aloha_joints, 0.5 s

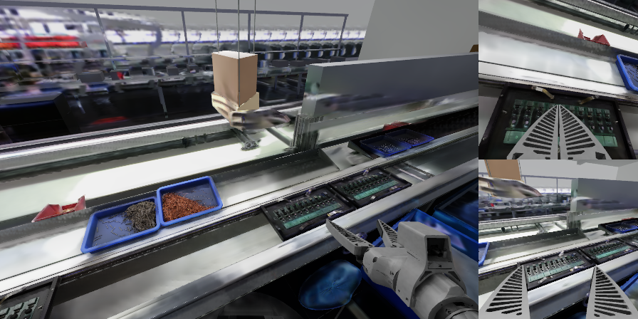R joints -144 5 9 -166 5 -24 8, 215 -260 186, 93 0 -36, 0 -100 -1, 119. L joints 143 31 -75 -97 -60 47 -36, 5 728 82, 64 11 -76, 43 -87 24, 0. Base. Camera -116 26 595, 84 2 -54, 1 -100 -1
[2.495, 0.536, -1.310, -1.693, -1.041, 0.817, -0.634, 0.00, -2.506, 0.088, 0.161, -2.903, 0.092, -0.415, 0.136, 0.99, 0.000, 0.000, 0.000]

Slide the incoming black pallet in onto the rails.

[2.512, 0.790, -1.283, -1.228, -0.879, 0.687, -0.734, 0.00, -2.506, 0.088, 0.161, -2.903, 0.092, -0.415, 0.136, 0.99, 0.000, 0.000, 0.000]
